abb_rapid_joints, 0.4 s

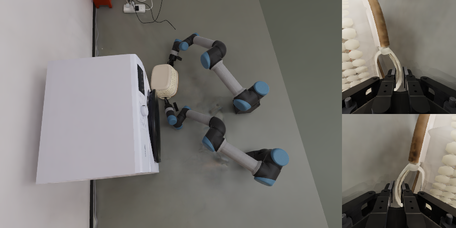R joints -238 -9 42 -79 -39 139, 651 -684 40, 43 78 -45, 37 31 88, 11. L joints -222 7 31 -183 -126 -257, 703 -388 41, 10 -88 -47, -23 44 -87, 11. Camera 728 265 1712, -3 -29 -96, -99 11 0
T_ROB_R: MoveAbsJ [-238.2,-8.5,41.8,-79.0,-39.0,138.5], vmax, fine, tool0;
T_ROB_R: g_MoveTo 11.1;
T_ROB_L: MoveAbsJ [-221.5,7.3,31.4,-183.2,-126.0,-257.3], vmax, fine, tool0;
T_ROB_L: g_MoveTo 11.4;

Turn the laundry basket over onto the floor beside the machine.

T_ROB_R: MoveAbsJ [-238.4,-8.8,41.7,-78.9,-39.0,138.3], vmax, fine, tool0;
T_ROB_R: g_MoveTo 0.0;
T_ROB_L: MoveAbsJ [-221.4,7.2,31.3,-183.0,-126.1,-257.2], vmax, fine, tool0;
T_ROB_L: g_MoveTo 0.1;
